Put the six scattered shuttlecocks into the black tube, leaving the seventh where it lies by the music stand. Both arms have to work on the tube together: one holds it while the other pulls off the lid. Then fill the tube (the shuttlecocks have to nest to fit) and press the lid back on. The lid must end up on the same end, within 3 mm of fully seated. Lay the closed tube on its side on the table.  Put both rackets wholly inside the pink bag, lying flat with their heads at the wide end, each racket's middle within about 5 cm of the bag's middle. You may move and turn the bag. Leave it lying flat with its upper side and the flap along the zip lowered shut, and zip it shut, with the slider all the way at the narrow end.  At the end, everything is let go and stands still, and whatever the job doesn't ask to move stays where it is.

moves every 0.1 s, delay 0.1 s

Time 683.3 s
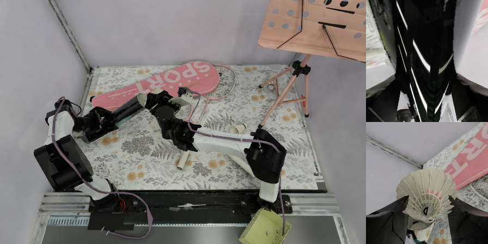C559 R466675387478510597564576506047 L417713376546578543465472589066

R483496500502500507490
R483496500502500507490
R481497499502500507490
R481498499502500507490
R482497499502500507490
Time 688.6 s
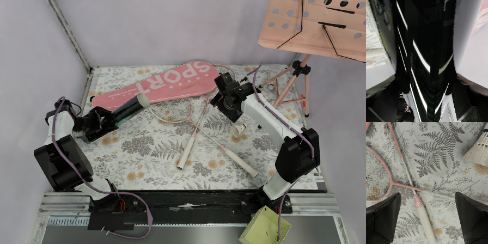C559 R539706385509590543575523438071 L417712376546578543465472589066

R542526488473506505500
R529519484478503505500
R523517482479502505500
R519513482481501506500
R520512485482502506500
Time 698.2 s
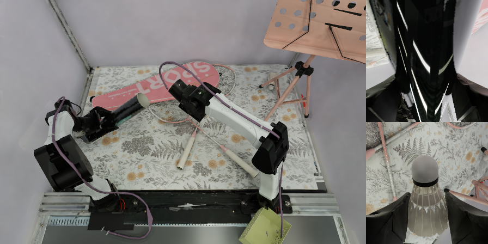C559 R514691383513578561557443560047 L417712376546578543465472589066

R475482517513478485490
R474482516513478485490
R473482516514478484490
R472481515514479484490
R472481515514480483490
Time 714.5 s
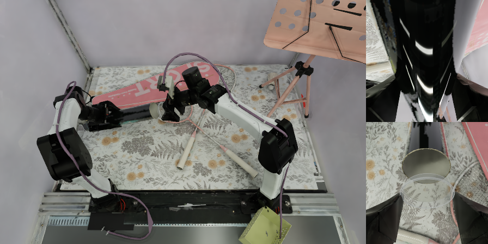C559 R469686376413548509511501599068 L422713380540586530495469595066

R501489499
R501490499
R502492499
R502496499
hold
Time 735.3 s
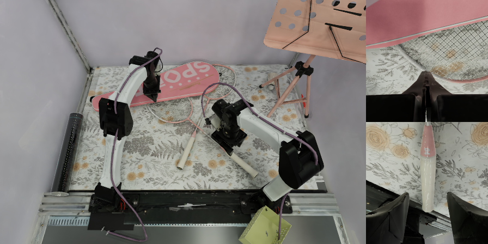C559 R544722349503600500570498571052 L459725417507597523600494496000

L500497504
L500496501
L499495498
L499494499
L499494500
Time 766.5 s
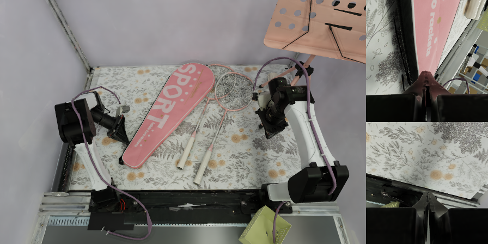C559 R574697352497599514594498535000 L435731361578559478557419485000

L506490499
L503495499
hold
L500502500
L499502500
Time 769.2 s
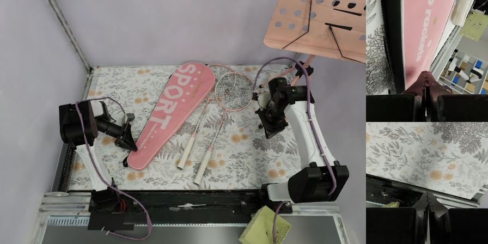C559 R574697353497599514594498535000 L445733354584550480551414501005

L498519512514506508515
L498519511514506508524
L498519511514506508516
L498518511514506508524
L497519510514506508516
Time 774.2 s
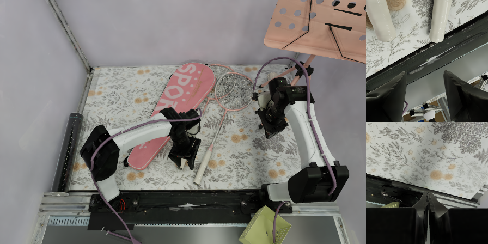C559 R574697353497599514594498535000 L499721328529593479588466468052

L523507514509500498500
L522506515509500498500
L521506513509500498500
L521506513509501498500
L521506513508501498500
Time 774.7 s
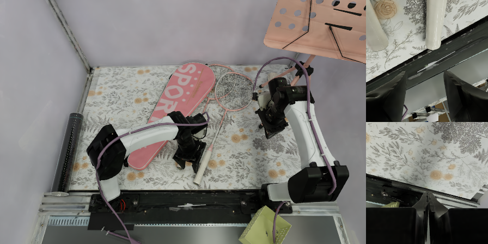C559 R574697353497599514594498535000 L503724327526595480588469464052

L519504514508500497500
L517503515508499497500
L515501515507499496500
L514501514507499496500
L514501514507499496500
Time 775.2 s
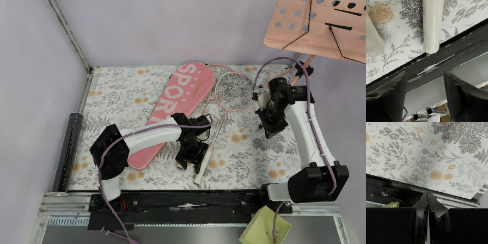C559 R574697353497599514594498535000 L504725327525595481588470462052

L514501514507499496500
L512500512506499497500
L509500509504499498500
L505500505
L501501502
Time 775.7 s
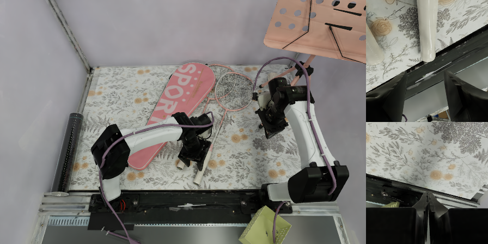C559 R574697353497599514594498535000 L508725331528595487587469461052

hold
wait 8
L485497504497500500500
L472493509495500500500
L460490511492501500500
L463490509493501499500
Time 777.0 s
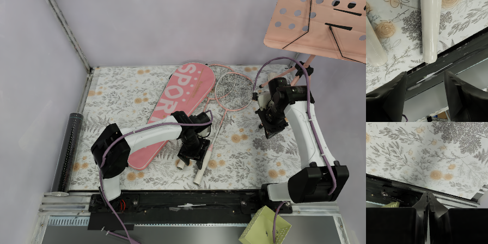C559 R574697353497599514594498535000 L504726334527595485588469464052

L461487505494503497500
L460486502494504494500
L454485505493503493500
L463487504494502494500
L464489504494503493500
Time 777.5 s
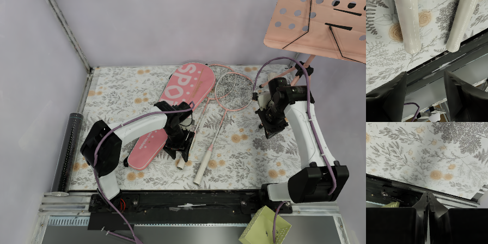C559 R574697353497599514594498535000 L491724339530593480588465469052

L464491501494504491500
L457491503493503489500
L464490502495502491500
L465490502496502489500
L466491500496503488500
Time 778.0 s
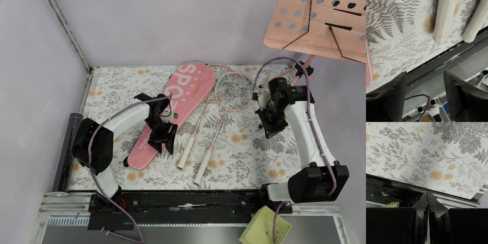C559 R574697353497599514594498535000 L477723346537590476587457475052

L460491501494502487500
L467491501495501489500
L469493500496502488500
L469495499495503487500
L463496502494502486500
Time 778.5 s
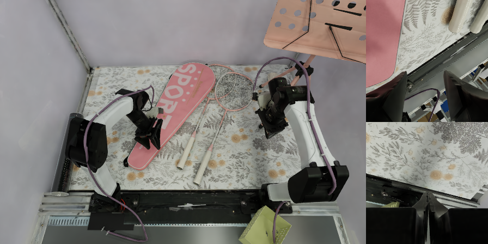C559 R574697353497599514594498535000 L464721350547585475582448478052

L469498500494501489500
L471498502495501487486
L473497504498500485485
L467498508498498483490
L473497506498498486500
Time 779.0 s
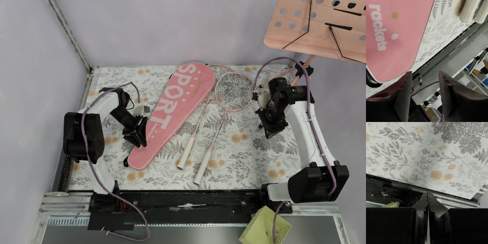C559 R574697353497599514594498535000 L451723354557578473577438484038

L475499505500498485478
L476501506502498483478
L471503508503495481484
L470512510503493481483
L477516508504494482484
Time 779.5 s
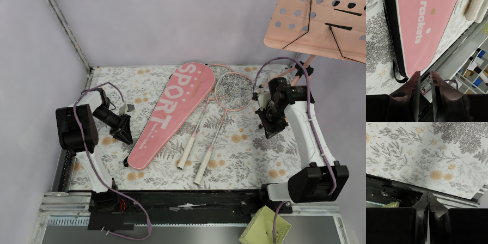C559 R574697353497599514594498535000 L437727359569569479569428489012

L487515505504496484491
L498514503504498488500
L505511502505499491500
L508510501504499494500
L510509497502499494500
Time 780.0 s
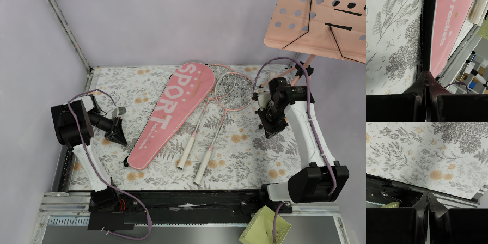C559 R574697353497599514594498535000 L432735362577562484561421490000

L510509496501499495500
L509506496500499495500
L509505496500499495500
L511504495499499495500
L512505493498499495500
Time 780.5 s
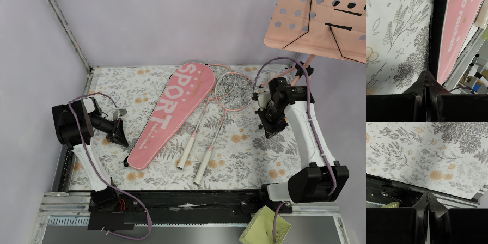C559 R574697353497599514594498535000 L432738362577562486561421488000

L512503494498499495500
L510501495498498495500
L509498496498498495500
L508497495497498495500
L508496495497498495500
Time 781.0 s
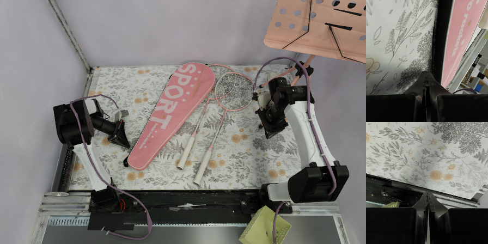C559 R574697353497599514594498535000 L433740361577562486560421487000

L508496494497498495500
L507496494497498495500
L505496496498499497500
L503496498
L502497498
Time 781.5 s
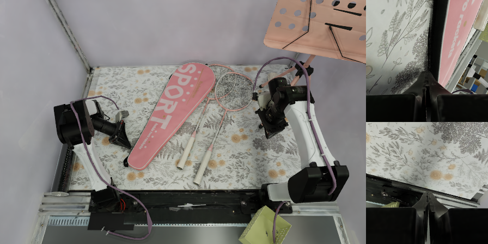C559 R574697353497599514594498535000 L435740361580559487557419489000

L501498497
L500498498
L500499498
hold
hold
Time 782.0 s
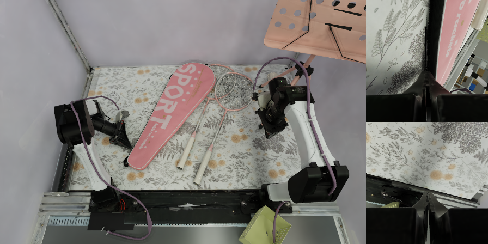C559 R574697353497599514594498535000 L436739360580558486557418490000

hold
L503500499
L507500497
L510499496
L511499499
L508490504505499501500
L505480507506499501500
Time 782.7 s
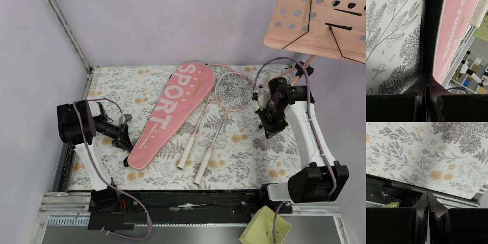C559 R574697353497599514594498535000 L440740356581556481556417494000

L505472507507499501500
L508468505506499501500
L511468502504499500500
L513470500
L507486501
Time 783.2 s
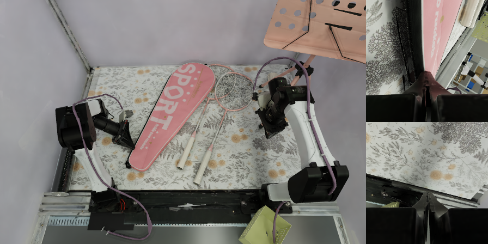C559 R574697353497599514594498535000 L442731357580558484557419490000

L501499503
L496508504
L495510505
L496514505
L496515505
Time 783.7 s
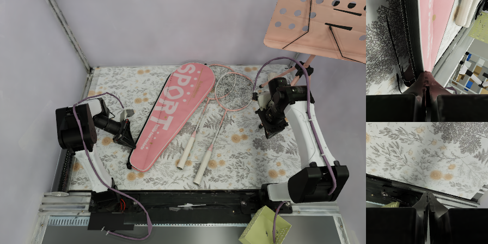C559 R574697353497599514594498535000 L443731356580557483557418492000

L496516506503499500500
L496515506504499500500
L495516507504499500500
L495515507504499500500
L495513507504499500500
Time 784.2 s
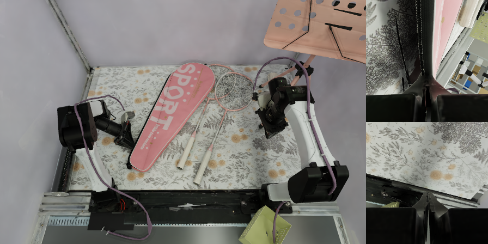C559 R574697353497599514594498535000 L443734356580557482557418492000

L496510507504500500500
L496507506505500500500
L496506506504500500500
L496506506505500500500
L496506506505500500500
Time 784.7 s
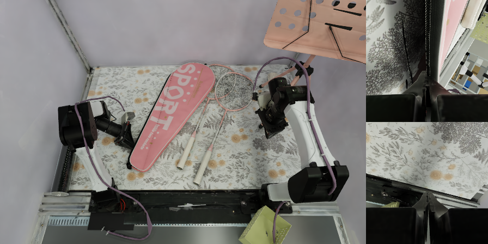C559 R574697353497599514594498535000 L443735356580557483557418493000

L496505505504500500500
L497504504
L499502502
hold
hold
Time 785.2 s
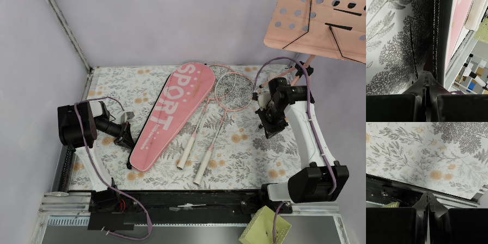C559 R574697353497599514594498535000 L442737357580558485557418490000

hold
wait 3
L504501497500498500500
L508503494500496500500
L513504492500496500500
L516502494501496501500
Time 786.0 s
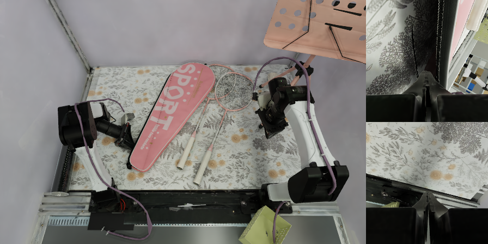C559 R574697353497599514594498535000 L443739355581556485556417493000

L514500501503497502500
L513501503503498502500
L508505504502499501500
L505508503
L503505502
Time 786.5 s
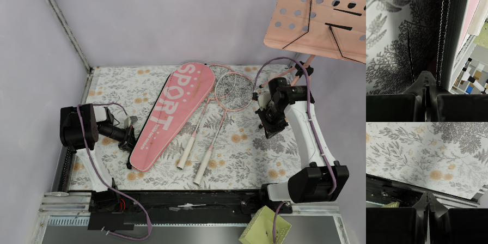C559 R574697353497599514594498535000 L447741354581557487557418492000

L502505501
L503502500
L505500500
L507497499501500502514
L508495499501500502513
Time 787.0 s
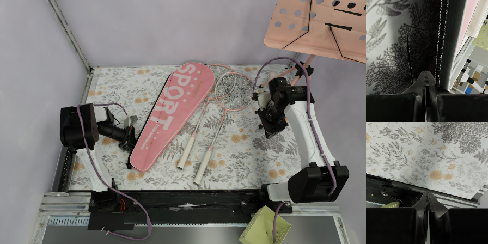C559 R574697353497599514594498535000 L447740355582557488556418493000

L508492499501500502525
L506494500502501503515
L506493500502501503523
L505494499502501504514
L506493499502501504523
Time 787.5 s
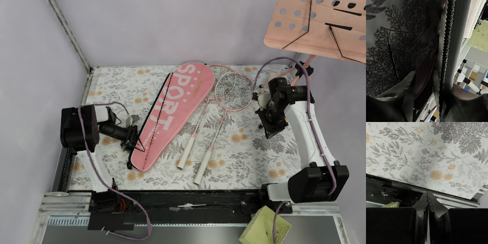C559 R574697353497599514594498535000 L451737354583555488555417494033

L505494499502501504515
L506493499502501504524
L505494499502501504516
L503496499502501504525
L501499499502501504516
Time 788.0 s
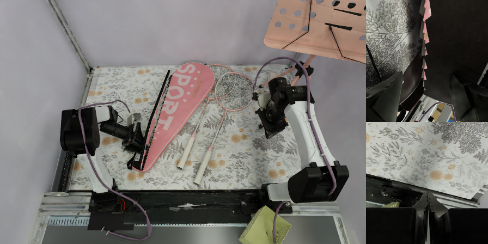C559 R574697353497599514594498535000 L453734354583555488555416494066

L499501499501501504510
L497505499502501505500
L497505499502501505500
L497505499502501505500
L497505499502502505500
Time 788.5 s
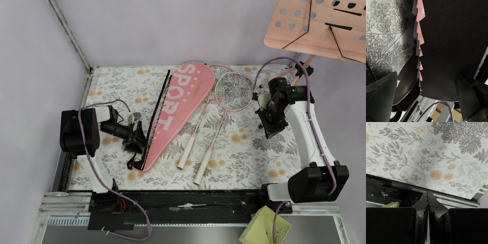C559 R574697353497599514594498535000 L454732354583554489554416494079

L497505499501502505500
L497505499501501504500
L497504500501501503500
L498504500
L498503499
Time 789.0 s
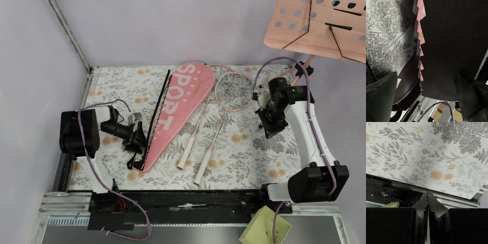C559 R574697353497599514594498535000 L454733354582556489556417493079

L498503500
L498503500
L499503500
L499503500
L499503500
L499503500
L499502500
L499502500
L499502500
L499502500
L487499503500500501488
L476496506500500501488
L469485509500495500481
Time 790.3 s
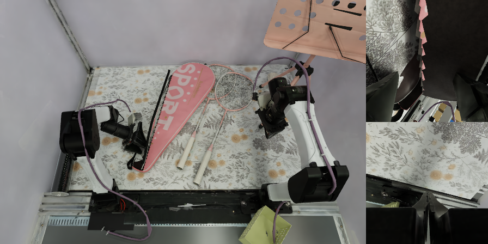C559 R574697353497599514594498535000 L452734354580559488558419492071

L468471511499490498489
L482455507499483495492
L497440502498478493500
L508429500499474492500
L513425498497470491500
